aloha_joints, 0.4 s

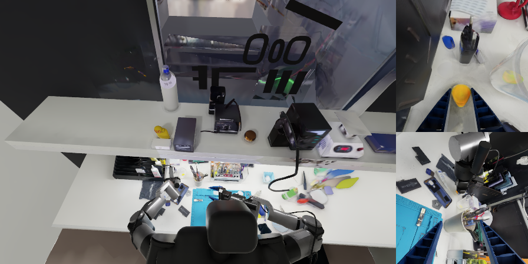R joints -26 -67 51 -131 -36 17 -130, 338 -13 226, 43 80 -42, 66 4 75, 60. L joints -34 40 -42 -79 15 50 32, 522 267 24, 63 10 -77, 16 -99 0, 29. Camera -42 78 1303, 64 -1 -77, -1 -100 1
[-0.589, 0.690, -0.736, -1.379, 0.254, 0.874, 0.557, 0.29, -0.450, -1.176, 0.890, -2.281, -0.631, 0.298, -2.277, 0.59]

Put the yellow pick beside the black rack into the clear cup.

[-0.591, 0.701, -0.727, -1.397, 0.253, 0.882, 0.557, 0.23, -0.450, -1.176, 0.890, -2.281, -0.631, 0.298, -2.277, 0.59]
